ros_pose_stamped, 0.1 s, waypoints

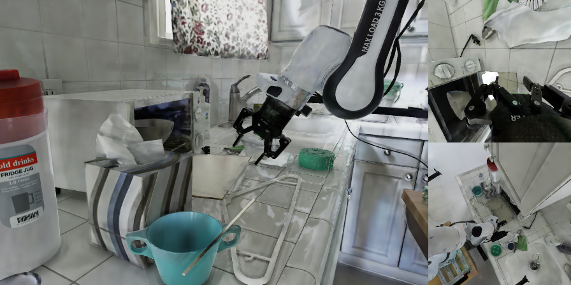R 540 -92 55, 52 -10 -85, -84 15 -53, 66. Camera 405 610 257, 29 -93 -24, -95 -31 2
pose: {position: {x: 0.5396, y: -0.0925, z: 0.0549}, orientation: {x: -0.618, y: 0.737, z: -0.212, w: 0.174}}
gripper: {position: 0.0659}

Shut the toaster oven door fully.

pose: {position: {x: 0.5557, y: -0.0922, z: 0.0408}, orientation: {x: -0.622, y: 0.726, z: -0.223, w: 0.191}}
gripper: {position: 0.0657}
